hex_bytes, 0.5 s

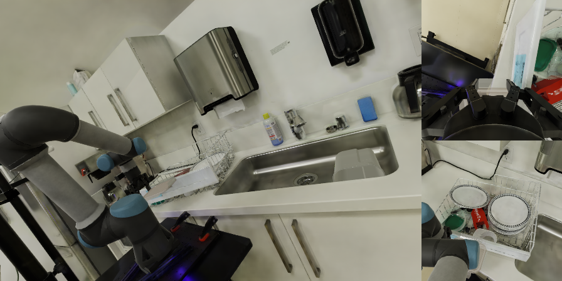R -535 294 1048, 0 100 0, 34 0 94, 67. Camera 572, -9 18 98, 89 45 0

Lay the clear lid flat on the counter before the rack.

7FE7FA803800800800AFB
